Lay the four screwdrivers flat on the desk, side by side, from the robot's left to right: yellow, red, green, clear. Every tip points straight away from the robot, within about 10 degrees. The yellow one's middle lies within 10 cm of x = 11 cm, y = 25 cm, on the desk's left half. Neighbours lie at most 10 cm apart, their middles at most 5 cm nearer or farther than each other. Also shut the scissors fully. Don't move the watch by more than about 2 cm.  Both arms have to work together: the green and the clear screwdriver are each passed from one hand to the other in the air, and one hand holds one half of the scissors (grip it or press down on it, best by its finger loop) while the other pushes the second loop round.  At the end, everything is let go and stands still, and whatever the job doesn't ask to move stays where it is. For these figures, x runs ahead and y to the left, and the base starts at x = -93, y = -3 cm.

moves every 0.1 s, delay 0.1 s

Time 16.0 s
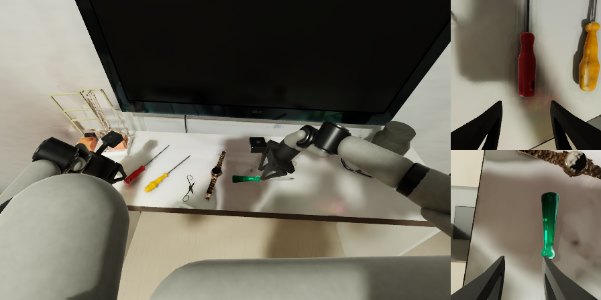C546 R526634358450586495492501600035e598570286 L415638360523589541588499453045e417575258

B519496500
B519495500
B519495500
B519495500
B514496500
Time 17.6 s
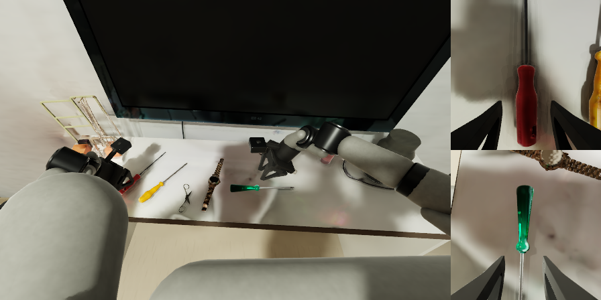C547 R526638352450586496492501600035e598574280 L420652355525588540586498450045e420583253

L497513504
L499512503
L500507501500499501460
L499502501500499501460
L498498502500500501469
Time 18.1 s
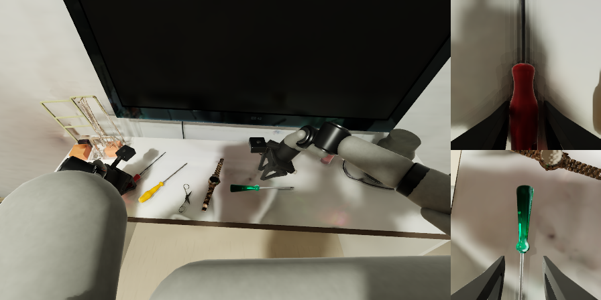C547 R526638352450586496492501600035e598574280 L420657356525588541587499450023e422585254

L498499501500500501478
L498499500500500501478
L498500500500500501478
L499491500
L499482500
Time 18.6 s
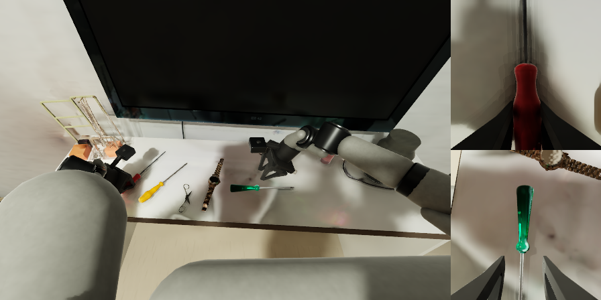C547 R526638352450586496492501600035e598574280 L420656356524588540587499450023e421584254

L501475500
L499471501
L500483500
L500494499
L502499498
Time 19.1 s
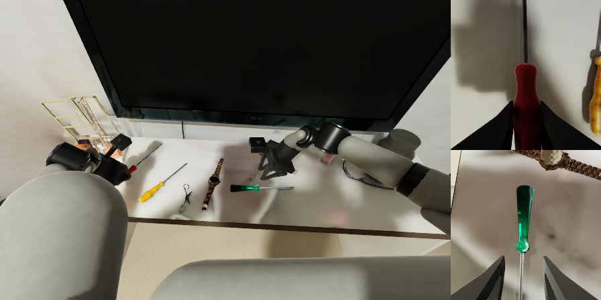C547 R526638352450586496492501600035e598574280 L419646357523588542586502450023e419582254

L502500498
L502500498
L502499499
hold
hold
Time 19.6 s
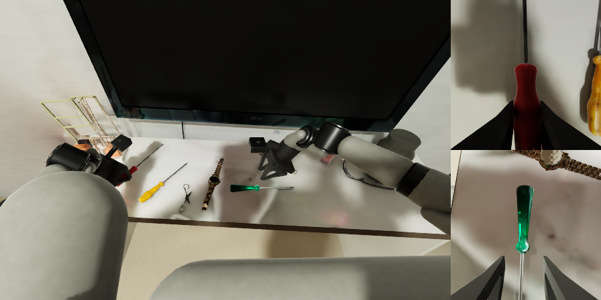C547 R526638352450586496492501600035e598574280 L420647356523588541586500450023e419582253

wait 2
L500499499500496500490
L501499498500493500490
L503498497501488501490
L505498495501484500490
L506499493501482500490
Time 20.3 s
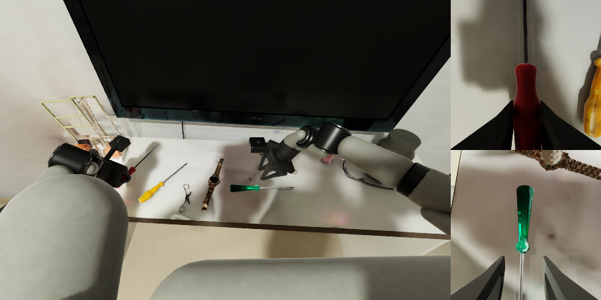C547 R526638352450586496492501600035e598574280 L419646354516589544594500465023e423587252

L506500492501481500490
L507499493501480500490
L507498493501480499490
L506512496501486499490
L504526498501491500490
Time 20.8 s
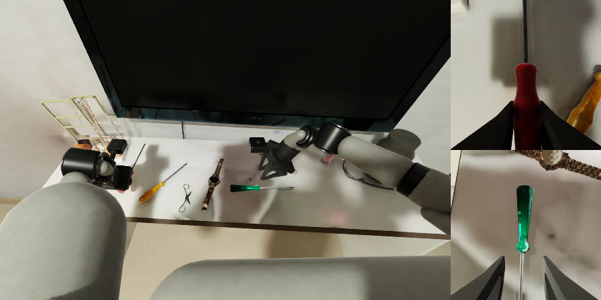C547 R526638352450586496492501600035e598574280 L422647351503588548600499495023e434598250

L500528499500496501490
L502523499
L500510501500500501520
L499500503501500501520
L500499502501500501517
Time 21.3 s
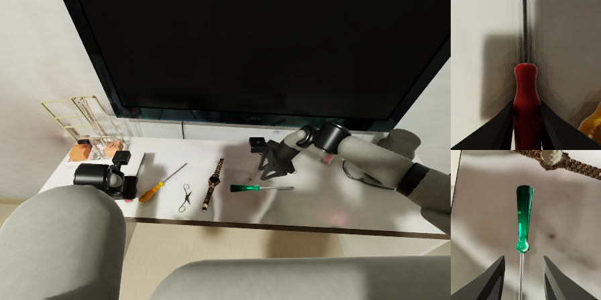C547 R526638352450586496492501600035e598574280 L422657349501589546600499499038e438602249

L500499502
L500499502
L500498502
hold
L500490501
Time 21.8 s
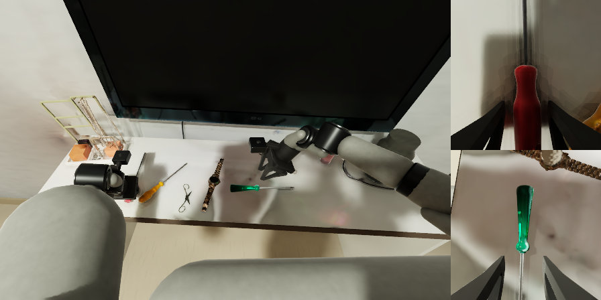C547 R526638352450586496492501600035e598574280 L422656350501588547600499499040e438601249

L500482501
L503473499500504500507
L505467498500509500507
L510476495500514500505
L513488493499517500500
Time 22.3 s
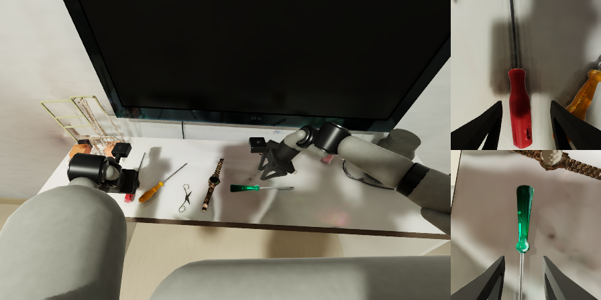C547 R526638352450586496492501600035e598574280 L425645350505588547599500488046e433598248

L515494493499519500500e471476491
L518497490499519499500
L516495491499519500500
L516495491499519500500
L516495492499518500500
